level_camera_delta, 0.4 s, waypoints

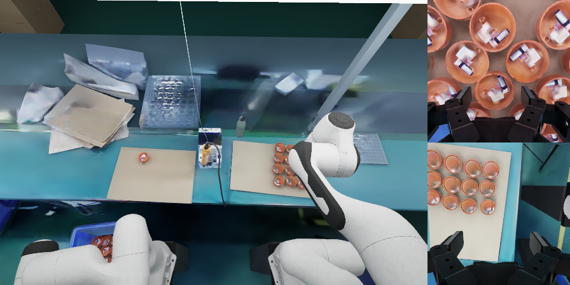R 342 837 335, -2 100 -2, -1 -2 -100, 85. L -657 1492 -61, 0 100 -1, 77 0 -63, 66. Camera 1141, 0 88 47, 100 0 0

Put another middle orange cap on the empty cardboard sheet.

L495521498501498500500
